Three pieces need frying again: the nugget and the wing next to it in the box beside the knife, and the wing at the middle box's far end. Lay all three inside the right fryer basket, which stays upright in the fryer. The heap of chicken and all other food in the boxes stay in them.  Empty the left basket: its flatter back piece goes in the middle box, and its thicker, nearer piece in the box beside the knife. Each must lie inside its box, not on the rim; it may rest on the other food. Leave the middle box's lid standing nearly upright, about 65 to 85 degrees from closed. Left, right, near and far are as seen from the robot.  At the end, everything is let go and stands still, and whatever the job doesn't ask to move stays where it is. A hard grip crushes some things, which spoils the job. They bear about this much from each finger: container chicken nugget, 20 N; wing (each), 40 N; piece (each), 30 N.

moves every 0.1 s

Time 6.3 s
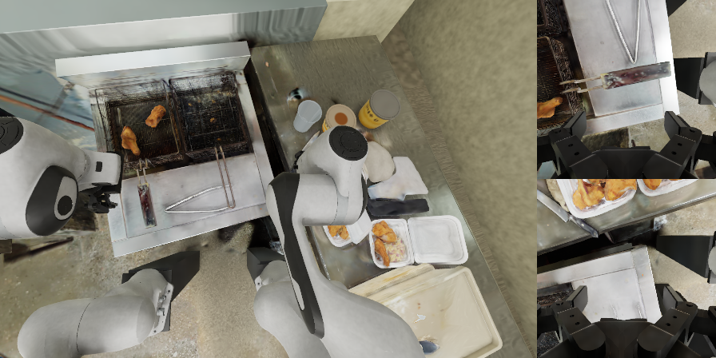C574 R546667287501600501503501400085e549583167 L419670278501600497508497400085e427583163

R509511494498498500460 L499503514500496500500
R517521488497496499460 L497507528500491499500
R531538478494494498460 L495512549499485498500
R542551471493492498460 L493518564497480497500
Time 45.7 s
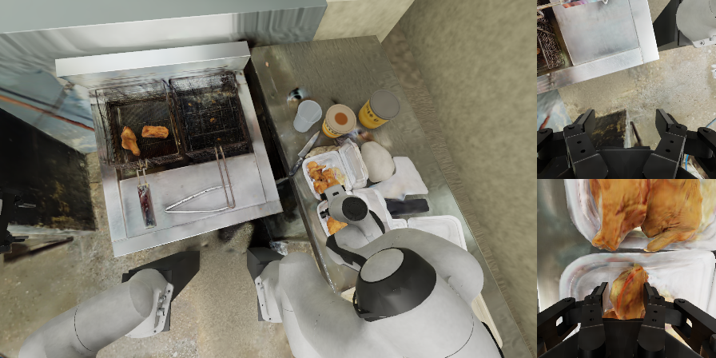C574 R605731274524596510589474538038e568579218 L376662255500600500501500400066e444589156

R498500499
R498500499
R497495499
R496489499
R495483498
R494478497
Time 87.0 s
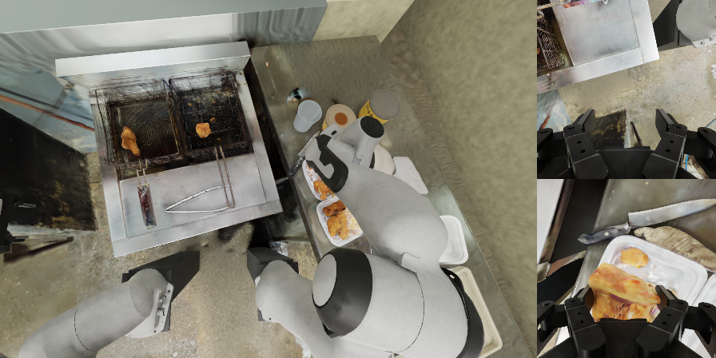C574 R585706317500600501574500567068e554578224 L376662255500600500501500400066e444589156

R451457533502480500490
R444469543502479501490
R442482549502479501490
R443492553501479502490
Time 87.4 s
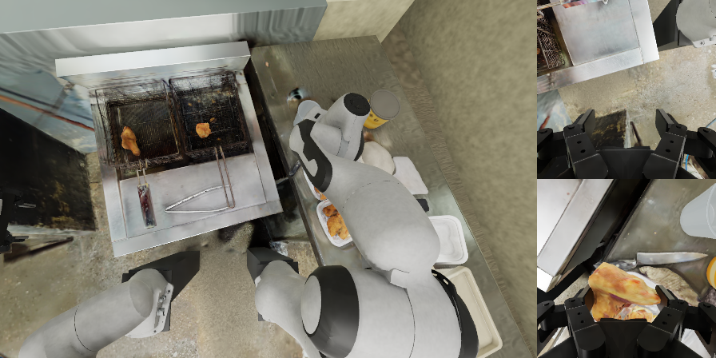C574 R568695328501600504561496579068e550577223 L376662255500600500501500400066e444589156

R444498556501479502490
R446502559500479502490
R445503560500479502490
R444503560500479501490
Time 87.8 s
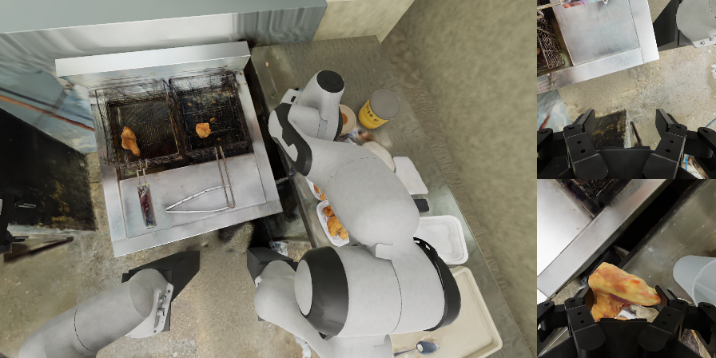C574 R550693342499600506545495589067e549579231 L376662255500600500501500400066e444589156

R443504559501478501490
R442504558501478500490
R440505557501478500490
R439505556501479500490
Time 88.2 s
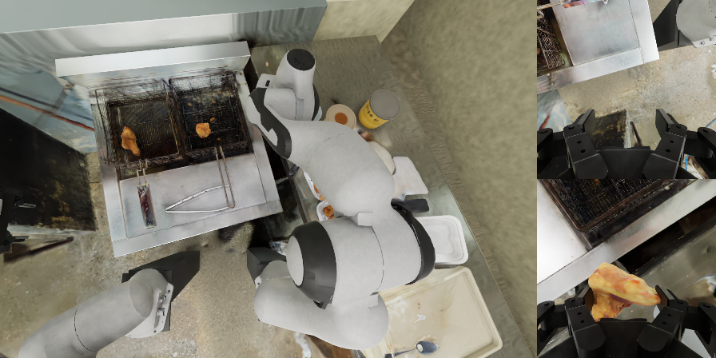C574 R531693356498600508527493596067e547584242 L376662255500600500501500400066e444589156

R437506554501480500490
R436507553501480500490
R434508551501480500490
R433509550501479500490
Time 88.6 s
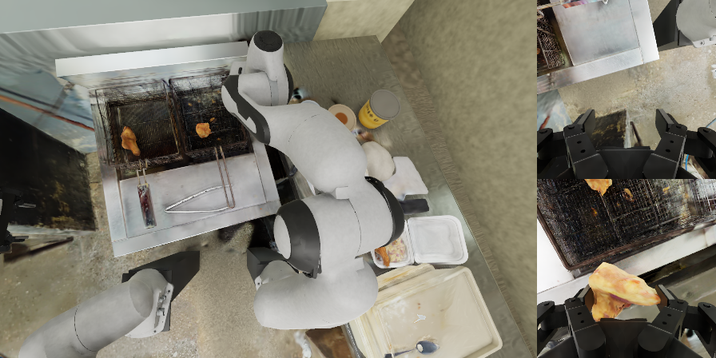C574 R511694368497599510509490599067e542592253 L376662255500600500501500400066e444589156

R433514549501479500490
R434519549501478500490
R442535547501481500490
R450549545501485500490
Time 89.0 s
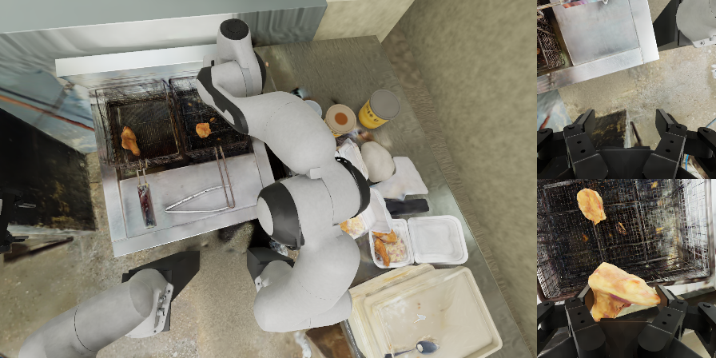C574 R491698378497599511490489599067e536602264 L376662255500600500501500400066e444589156

R466565538500490501490
R479576533500493501490
R490581530501495501490
R495582529502497501490
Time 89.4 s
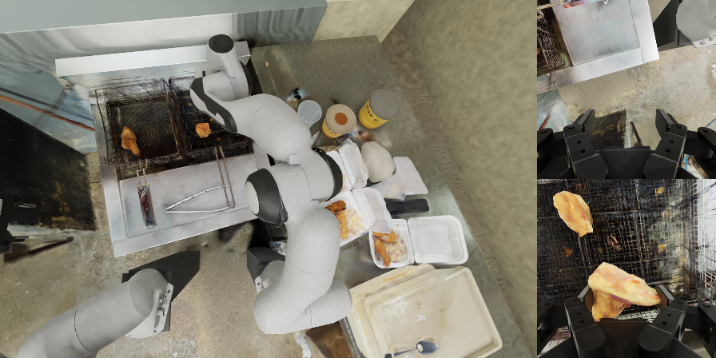C574 R484720383497600509485491598067e532617274 L376662255500600500501500400066e444589156

R497571526502497502490
R496559524502497502490
R496541522503497502490
R497528520503497501490
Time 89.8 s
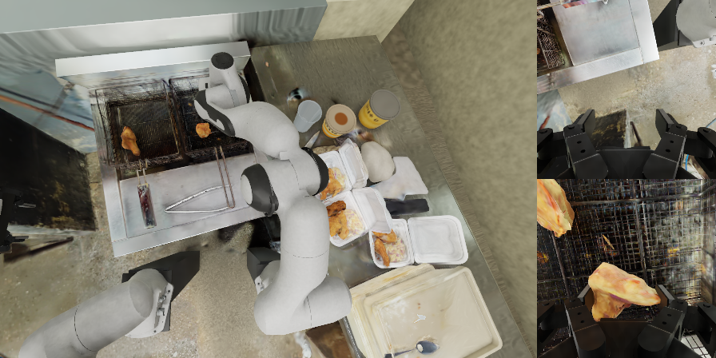C574 R484738385496600508485491598067e530629279 L376662255500600500501500400066e444589156

R497517518503498501490
R498511516503498501490
R499506515503498501518
R500505513503498501518
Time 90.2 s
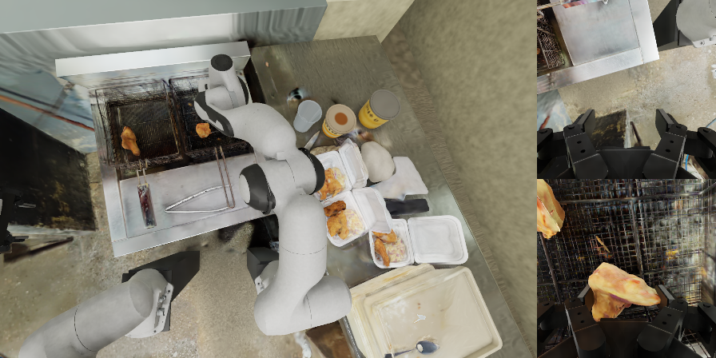C574 R483740386496600509485491598071e529632280 L376662255500600500501500400066e444589156

R500505512502498501518
R501505511502498501509
R501505510502498501500
R501506510502498501500
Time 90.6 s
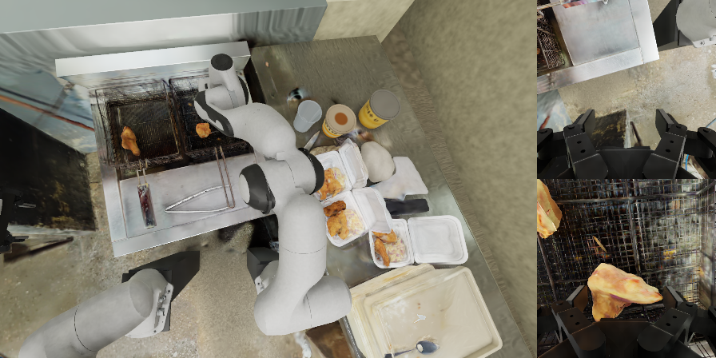C574 R483740387496599509485490598085e529633280 L376662255500600500501500400066e444589156

R501505508502498501500
R500504507
R500502504
R499500502
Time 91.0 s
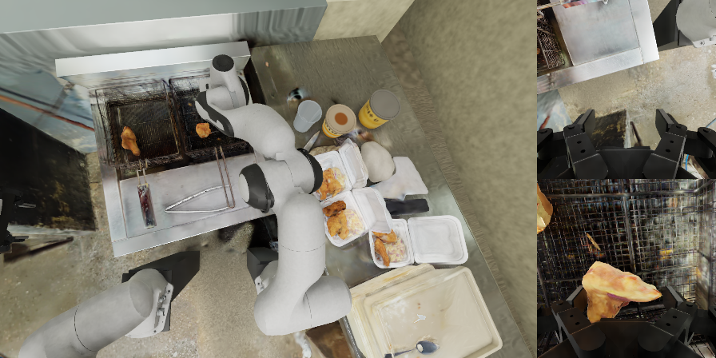C574 R483742389496599511483488598085e529635281 L376662255500600500501500400066e444589156

hold
hold
hold
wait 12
R502485497
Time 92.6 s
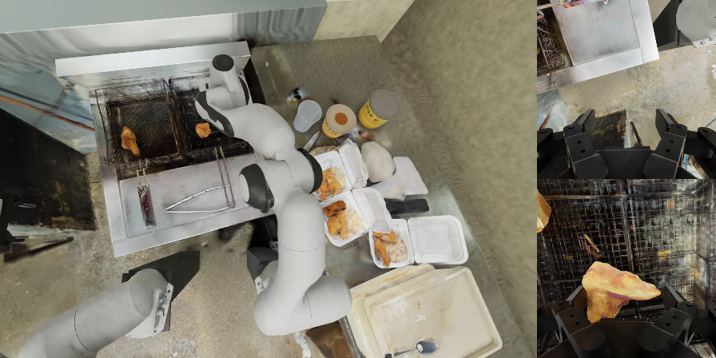C574 R483742390495599511483488598085e529635281 L376662255500600500501500400066e444589156

R502471495
R504448492
R506430488
R511419482496504499500
